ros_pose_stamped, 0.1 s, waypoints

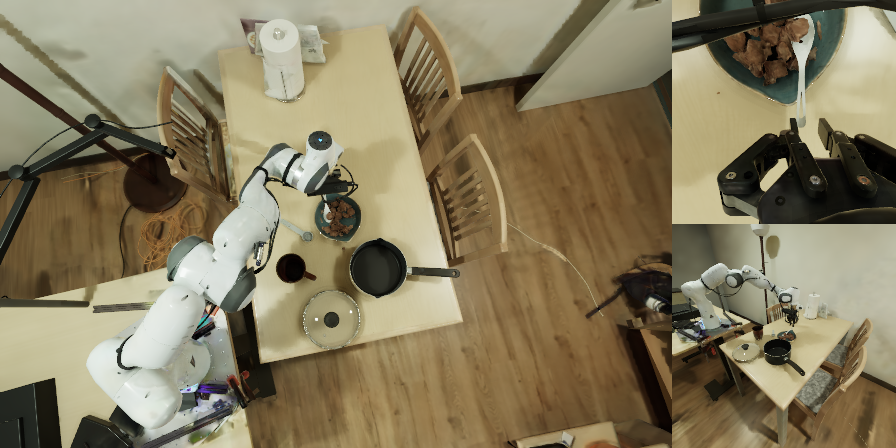R 588 488 89, -2 -2 -100, -99 11 2, 31. Camera 509 37 1368, 7 22 -97, 96 -27 1
pose: {position: {x: 0.5875, y: 0.4880, z: 0.0889}, orientation: {x: 0.667, y: -0.745, z: 0.000, w: 0.014}}
gripper: {position: 0.0309}

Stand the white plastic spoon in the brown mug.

pose: {position: {x: 0.5894, y: 0.4884, z: 0.0666}, orientation: {x: 0.670, y: -0.742, z: 0.003, w: 0.002}}
